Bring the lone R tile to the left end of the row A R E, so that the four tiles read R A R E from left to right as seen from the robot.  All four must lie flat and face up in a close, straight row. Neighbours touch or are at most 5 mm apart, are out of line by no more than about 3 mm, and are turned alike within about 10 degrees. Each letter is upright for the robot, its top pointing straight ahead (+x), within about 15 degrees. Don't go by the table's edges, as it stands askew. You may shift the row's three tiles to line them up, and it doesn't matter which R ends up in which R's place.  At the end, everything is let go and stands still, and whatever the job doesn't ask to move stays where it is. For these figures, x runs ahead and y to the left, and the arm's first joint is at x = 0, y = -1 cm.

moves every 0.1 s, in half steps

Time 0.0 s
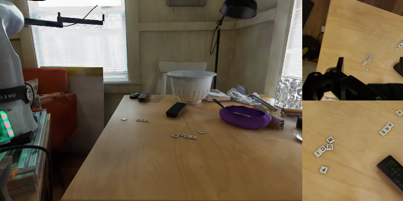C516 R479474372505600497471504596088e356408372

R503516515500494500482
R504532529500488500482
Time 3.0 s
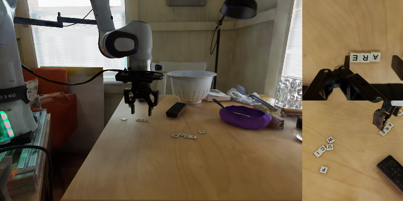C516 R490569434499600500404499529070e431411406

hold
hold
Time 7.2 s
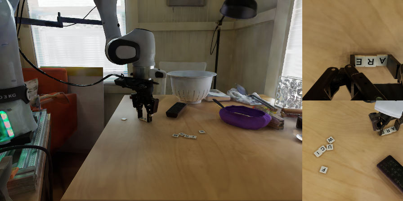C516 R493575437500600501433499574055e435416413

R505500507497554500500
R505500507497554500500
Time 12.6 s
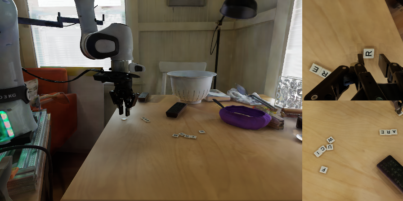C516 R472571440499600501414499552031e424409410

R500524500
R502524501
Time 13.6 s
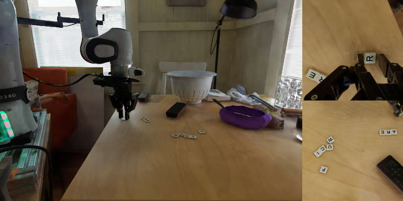C516 R471575440500600500414499552031e427411413

R503504503
hold
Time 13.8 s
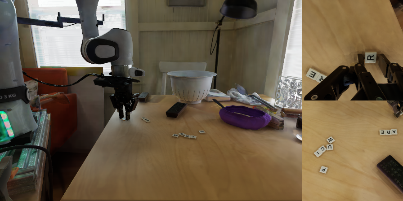C516 R472575440500600500414499552031e427411413

hold
hold
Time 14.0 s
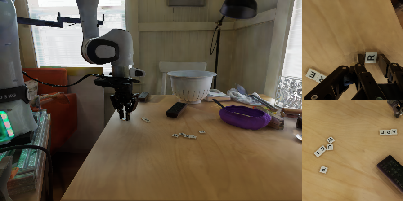C516 R472575440499600500414499552031e428412413

hold
hold
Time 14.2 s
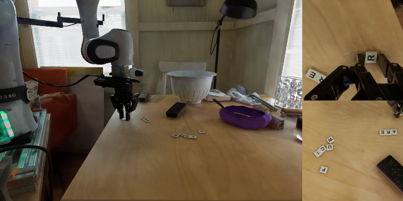C516 R472575440499600500414499552031e428412413

R498496499500502500469
R498496499500502500469
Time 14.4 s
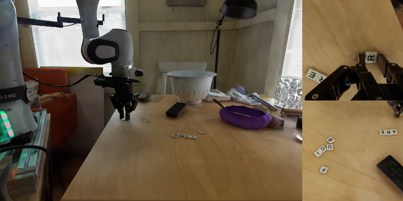C516 R472575440500600500415499552023e428412413

R498496499500502500472
R498496499499500502482
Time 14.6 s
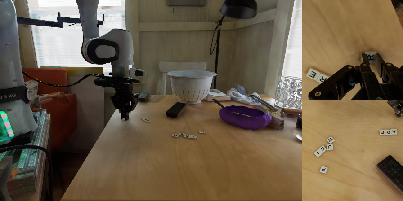C516 R472575440500600500415499552017e428412413

R498496499499500502483
R498496499499500502483
R498490499
R498482499
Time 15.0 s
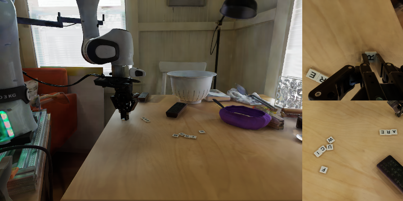C516 R472575440499600500415499552017e427411413

R504464501500482500490
R511448506500466500490
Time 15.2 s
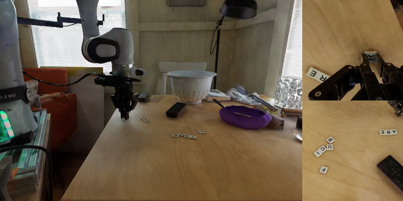C516 R472574440499600500413499549017e427411412

R525444513500446500490
R537446518498434499490
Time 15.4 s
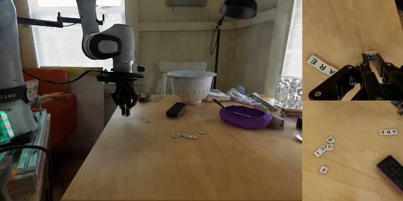C516 R474570442499600500407499537017e425409410

R550460521500428497490
R557476519498426499490
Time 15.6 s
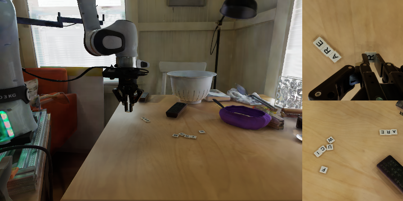C516 R477567444499600500402499520017e424408408

R562492520498426499490
R562502523499424502490
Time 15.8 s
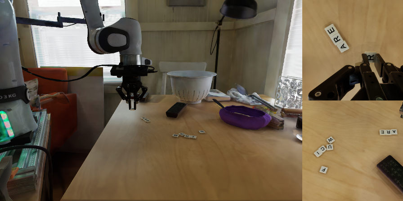C516 R481565445500600501400500502017e425408408

R556520523499426502490
R551534524497428500490
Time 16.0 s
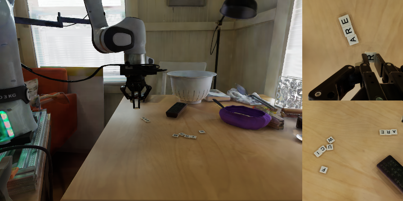C516 R485565447500600501401500484017e427409408

R537544518497438500490
R524548512497448500490
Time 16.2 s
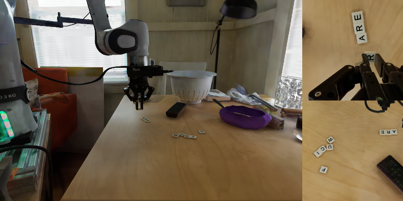C516 R487567448500600500405500469017e430411409

R514542509499464502490
R512532507500478500490
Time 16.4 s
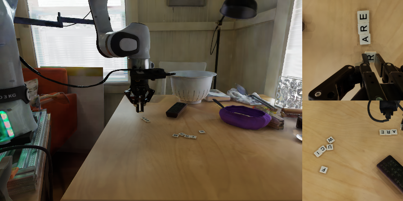C516 R488570448498600499408498462017e432413409

R509520508501488498490
R509514508500492497490
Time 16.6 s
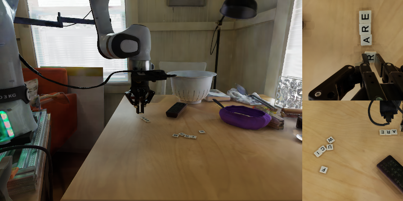C516 R488571448498600499409498460017e433413410

R509510508501494496490
R509508508
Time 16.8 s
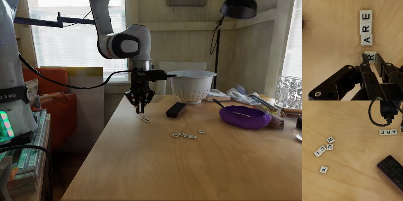C516 R488571448498600499409498459017e434413410

R508508506
R508508506
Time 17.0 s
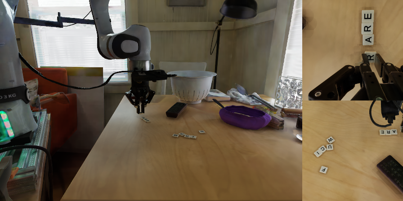C516 R488571449499600499409499458017e434414410

R506508505
R503506503
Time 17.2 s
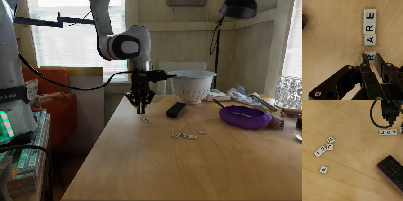C516 R489572449500600499410499457017e434414410

hold
hold
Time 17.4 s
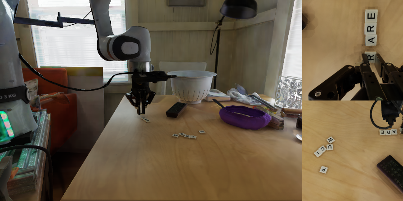C516 R489572449500600500410500457017e435415410

hold
hold
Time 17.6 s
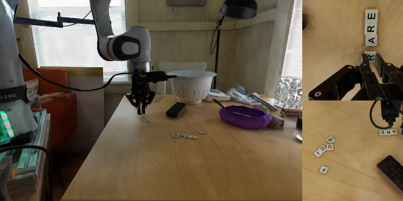C516 R489572449500600500410500457017e435415410

hold
hold
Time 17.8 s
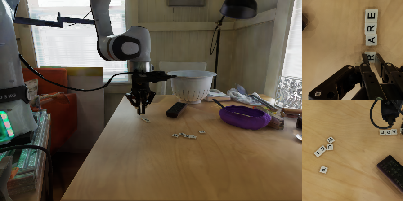C516 R489572449500600500410500457017e435415410

hold
hold
